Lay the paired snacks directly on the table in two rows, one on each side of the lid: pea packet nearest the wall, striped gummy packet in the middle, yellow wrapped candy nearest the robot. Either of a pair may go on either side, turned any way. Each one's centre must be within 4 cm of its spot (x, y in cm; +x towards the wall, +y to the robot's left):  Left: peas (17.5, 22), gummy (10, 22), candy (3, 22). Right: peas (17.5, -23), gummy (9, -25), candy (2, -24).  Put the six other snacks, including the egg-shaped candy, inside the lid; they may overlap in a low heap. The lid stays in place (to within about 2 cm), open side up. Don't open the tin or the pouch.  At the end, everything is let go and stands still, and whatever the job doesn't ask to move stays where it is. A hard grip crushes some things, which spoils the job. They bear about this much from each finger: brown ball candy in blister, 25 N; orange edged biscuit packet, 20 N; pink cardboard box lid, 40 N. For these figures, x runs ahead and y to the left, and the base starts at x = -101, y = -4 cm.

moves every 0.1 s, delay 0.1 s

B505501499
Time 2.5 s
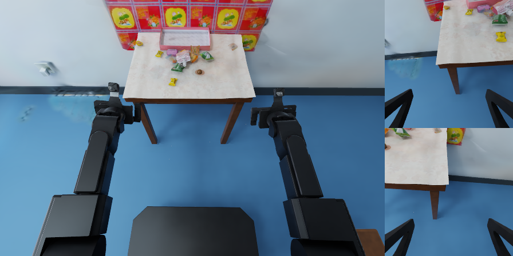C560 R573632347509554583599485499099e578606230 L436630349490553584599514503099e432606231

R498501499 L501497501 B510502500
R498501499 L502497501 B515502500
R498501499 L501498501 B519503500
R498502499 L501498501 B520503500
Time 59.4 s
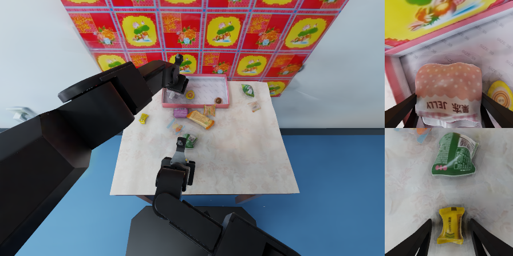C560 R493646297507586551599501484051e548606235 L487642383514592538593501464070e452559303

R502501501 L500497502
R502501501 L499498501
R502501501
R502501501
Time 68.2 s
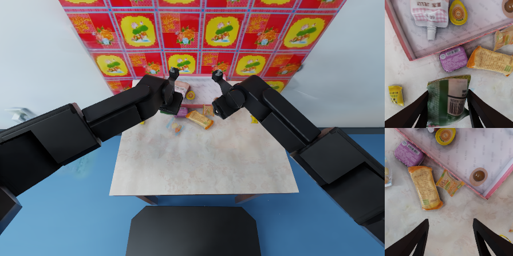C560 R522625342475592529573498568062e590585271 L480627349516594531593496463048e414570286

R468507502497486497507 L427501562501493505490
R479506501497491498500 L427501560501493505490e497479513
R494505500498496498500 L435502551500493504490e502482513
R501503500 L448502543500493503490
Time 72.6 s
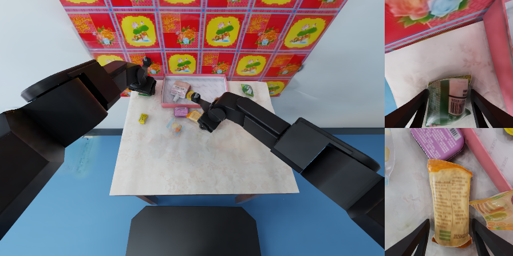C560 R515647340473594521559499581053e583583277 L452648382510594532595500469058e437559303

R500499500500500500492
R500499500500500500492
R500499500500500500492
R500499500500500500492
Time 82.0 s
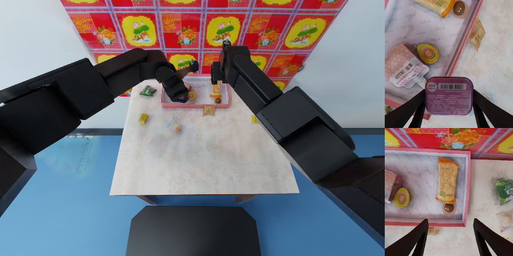C560 R532620371499594535600500505061e573576289 L488625363535593509529498404060e431552302

L491493525501516503490
L496495515501511502490
L494496513501505504490
L493496507501503503490
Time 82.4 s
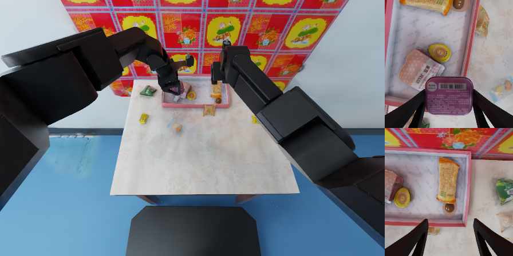C560 R532620371499594535600500504061e574576289 L488625367535593504515499401060e440544308

L497495506
L502493503
L503493503502502501490
L504492503502503501490
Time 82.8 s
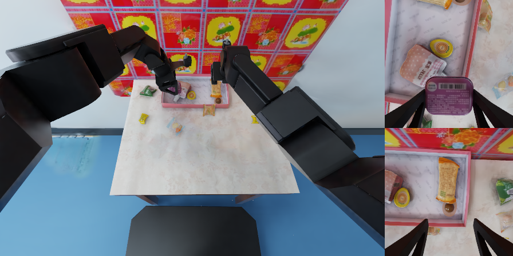C560 R532620371499594535600500505061e574576289 L486626368534594504516498401060e441543309

L503492503
L503493503
L504495501
L503498499
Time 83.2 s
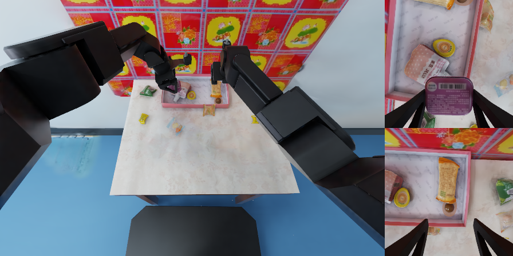C560 R532620371499594535600500505061e574576289 L486624369533594505515500401060e442542309

L502499499
hold
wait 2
R507498492500496500500 L509499504500499500490
R513497483500491500500 L518499507
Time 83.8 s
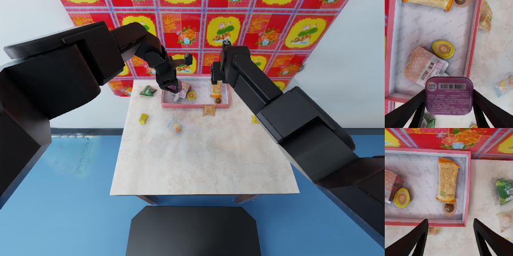C560 R532619370498594535600499507061e577577286 L487624369533594505514500401060e446541310

R525496469500484500500 L534499514500496500490
R530495458500479501500 L541482519500494500490
R521494473501487501500 L524482515499494502490e552483504
R506494491501496501500 L502489510500496500490e516494502
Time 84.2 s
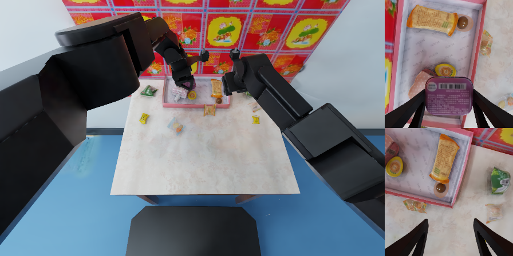C560 R546620356494595532596497527061e590579279 L506618372534594504513500401060e463537312

R489495504502499503500 L483508508500495500490
R489497503501499503500e506499512 L480520500498497502490
R490497505502499503500e508498514 L483522501498496501490e490519500
R498499506503498499500e508501512 L485522502499496500490e489520500
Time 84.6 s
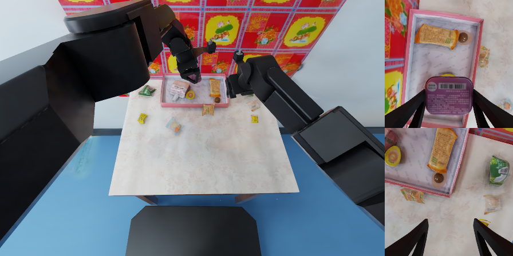C560 R540619354491595531596500528061e593579277 L504618373532594506513501401060e466536312

R502503505e505505506 L487523502499496499490e492519500
R514505480500488500500e531503487 L507509508501493499490e504512500
R514502482501487500500e530502488 L506506509501493500490e503511500
R516503492502497499500 L507505502499498498490
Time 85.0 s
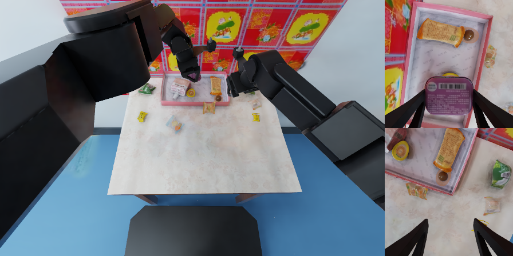C561 R546616350489594532592498538061e600576278 L505619375531594509521503402060e468537311

R498505499 L503505500
R488503500500498503500 L502503503
R491503501e503501510 L501504502
R492501501e505498511 L499504501
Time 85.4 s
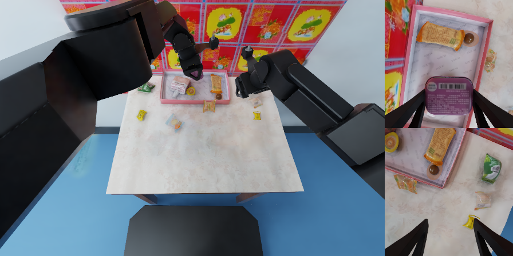C560 R544615352487594531593500538061e603573280 L504617377532594508519502402060e466535314

R497497503e506498512 L498503502498499499490e497509502
R501495507e507500510 L498504502498500496490e499510502
R500502506e506504508 L480513510500495502490e497513501
R498510501e504508506 L490519505500497500490e495519501
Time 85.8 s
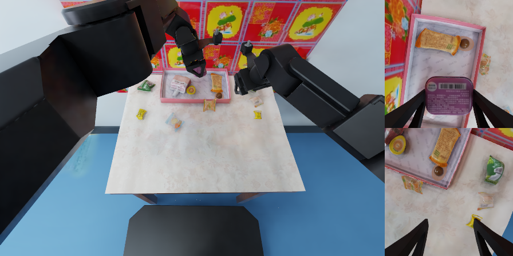C560 R544611353488594532593499538061e605569282 L506612378533594507519500402060e467534314

R497509501e503508507 L492523501e494522500
R499505505e504506507 L492524501e493523500
R499506505e503506507 L491524501e493523500
R498508503e503506506 L490524501e493521500
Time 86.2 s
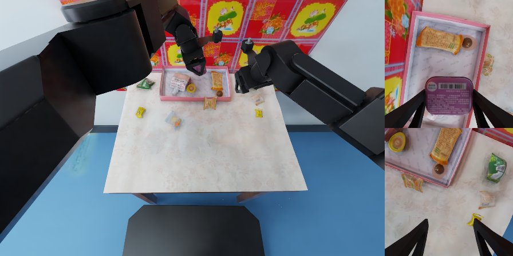C560 R547606350488594531593500537061e611562280 L510609375533594506518501402060e470531312

R515507480501488500500e528500486 L511509508502494500490e505514500
R515505481501488500500e528500486 L511505509501494500490e505512500
R516504490 L511505501
R496508500e502508504 L507505502500499497490e501512501
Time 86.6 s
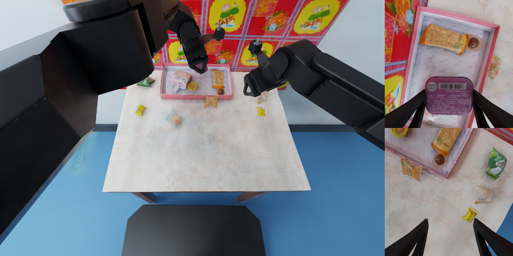C560 R553605345487594530589498545061e616559278 L513608378532594509521502402060e470533312

R489505502502498502500e499508507 L501509502e497514501
R492504502 L495512501
R494499503 L493510502499500500490
R495496503 L492507502e495512501
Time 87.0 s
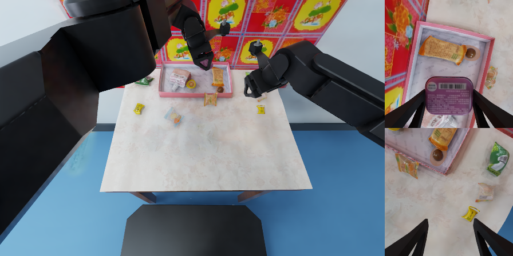C560 R552606345486594530589498546061e617559279 L514608378533594508520501402060e471533313

R494497505502499502500 L495505505e494511501
R496506503 L497509503e494513501
R497505503e501500505 L493511501
R497501502e501497506 L498505500497497496490
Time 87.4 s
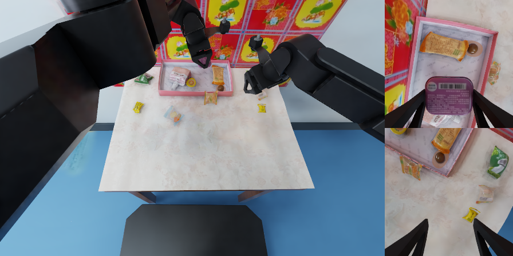C561 R547604343484594531588499547061e614558279 L510607378531595509520503402060e467532312

R500499503 L499504499498498498490
R502496506e502500502 L500505502e497507500
R500500502 L499505501
R499499502 L504501499498497496490
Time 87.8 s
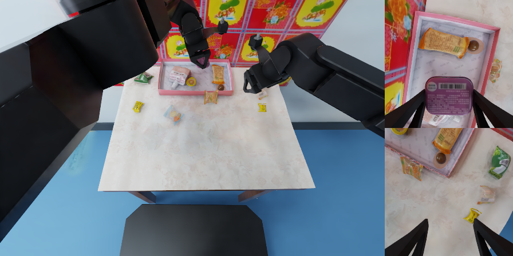C561 R547603344485594531588499547061e614556279 L509606378532594509520502402060e467532312

R499499503 L500503499
R499499503 L499503500
R499500502 L499503500
R500500502 L499503500
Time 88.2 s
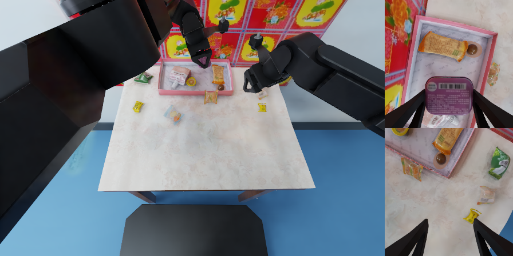C561 R547602344485594531588499547061e614556279 L510606377532594508521502402060e467532312

L499502500
L500502500
L500502500
hold
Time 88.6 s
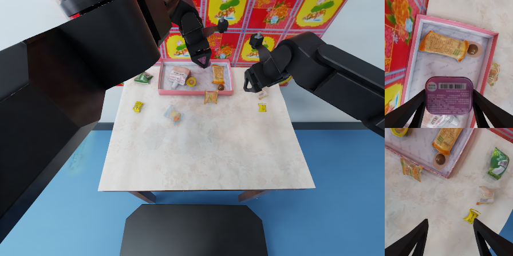C561 R547602344485594531589499546061e615555278 L510606378533594508522501402060e465534312

hold
R505501493500496500500 L501511498504501498490
R509502487500493500500 L503520496508502498490
R518504478499491500500 L498537490511505495490
R521505471499488500500 L482548494513502497490
R517505474499490500500e522487480 L480544498507501501490
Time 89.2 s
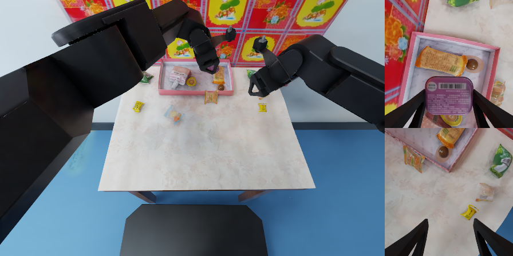C561 R552603338481594529581499558061e620553274 L516617376539590522521514403060e458544310

R511503480499493501500e516488486 L485536500502501502490
R503503487499495500500 L485525508501498503490
R499500494 L494520505500499503490
R497500497 L500509502
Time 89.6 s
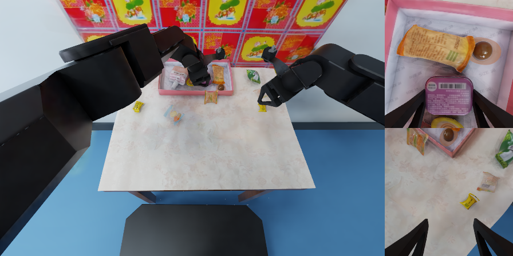C561 R556604334479594527578500562061e625550270 L513628375540589522520515403060e458548309

R497500497 L497502503501499503490
R497500497 L494502502501500502514
R497500497 L493502502500501501512
R498500498 L491502503500500501511
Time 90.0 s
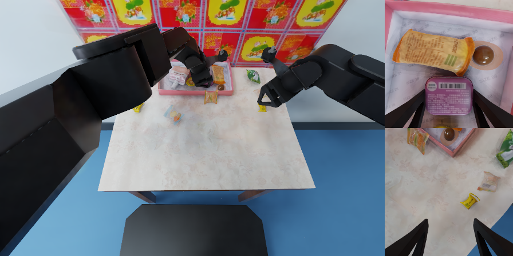C561 R555604334479594527578500563061e625550270 L515628375540589522519515403069e463547309

L490502504501499503500e496502500
L495502501e494503500
L495501501
L494502501
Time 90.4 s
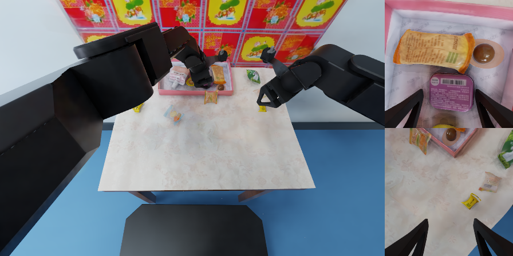C561 R555604333479594527578500563061e625550270 L514628376537590523519517403070e462547309

L493490500
L491479500
L490470500501490496500
L488471500501479495500
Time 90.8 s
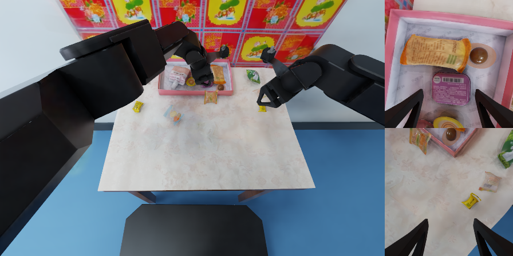C561 R555604333479594527578500563061e625550270 L512621377534591526527517405070e454551308

L496475488501475492500
L503476483501472492500
L510478475502472491500
Re501495502 L511480471502471492500
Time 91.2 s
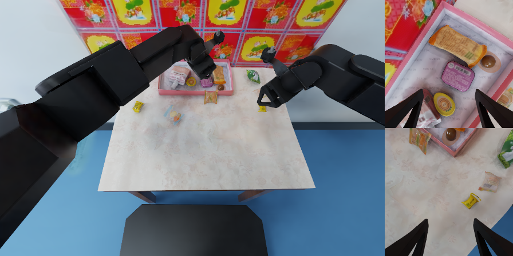C561 R555604333479594527578500563061e625550270 L511612373527588539567513427070e441564301

Re501495502 L510490464502471493500
L515496459502471492500
L522499459501472491500
L534496461501474490500
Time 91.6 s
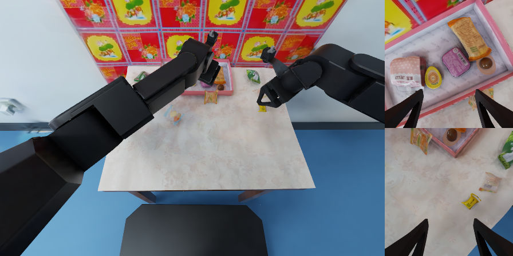C561 R555603333478594526577500564061e625549270 L508612362508586551594510468070e443577293

R499502499 L535494467501478491500
L528497471500481492500
L519501478500487495500
L518502483499493497500e516500500
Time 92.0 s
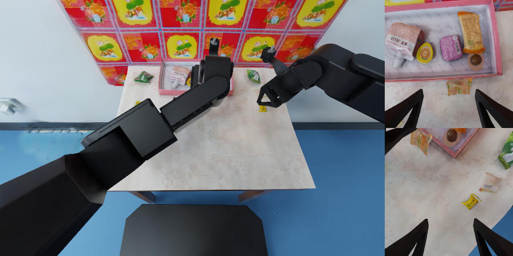C560 R557600336479594527578500562061e626545272 L516608355500584554600502497070e455581292

L514500490500497498500e510497504
L513497496
L510493500
L509494500
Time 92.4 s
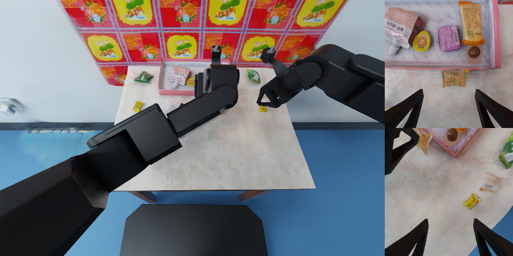C560 R557600336479594527578500563061e626545272 L517609352498585553600502500070e457581291

L509495500
L509495499
L509495499
L507497500
